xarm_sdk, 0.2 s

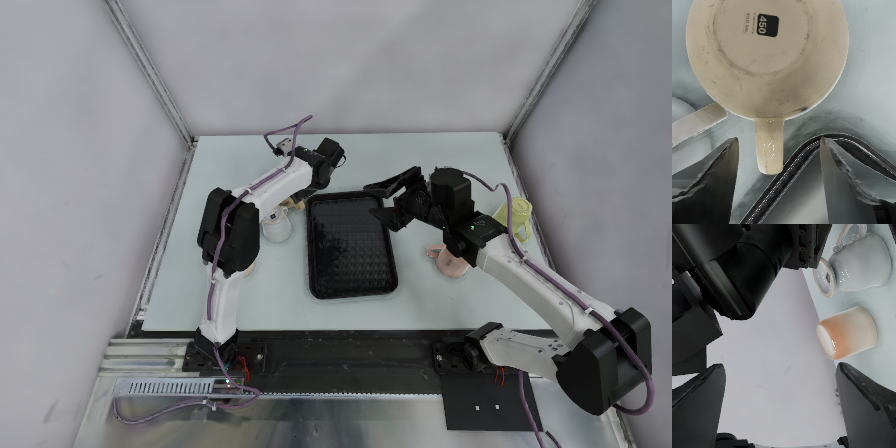R 302 -56 253, 67 63 -40, -32 -24 -92, 62. L 445 146 96, 52 50 -70, 69 -73 -1, 44. Camera -119 12 854, 51 2 -86, 1 -100 -2
right.set_servo_cartesian([302.4, -55.9, 253.2, -113.4, 2.6, -47.8])
right.set_gripper_position(610)
left.set_servo_cartesian([444.6, 145.9, 95.7, -179.4, -45.8, 42.9])
left.set_gripper_position(429)

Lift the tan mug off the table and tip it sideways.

right.set_servo_cartesian([302.3, -56.0, 250.1, -114.0, 2.7, -47.9])
right.set_gripper_position(609)
left.set_servo_cartesian([448.0, 143.7, 62.9, -181.9, -46.1, 44.3])
left.set_gripper_position(420)
